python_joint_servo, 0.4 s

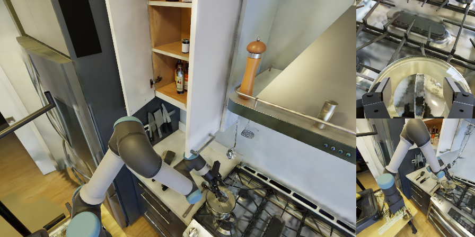R joints -204 -53 109 -181 -119 34, 625 -262 242, 25 -64 -72, -92 -39 2, 55. Camera 26 -485 1154, 59 56 -58, 68 -73 0
arm.servo_j([-3.560, -0.924, 1.909, -3.156, -2.076, 0.588])
arm.gripper.move(0.055)

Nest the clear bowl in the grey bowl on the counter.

arm.servo_j([-3.505, -0.915, 1.921, -3.347, -2.031, 0.329])
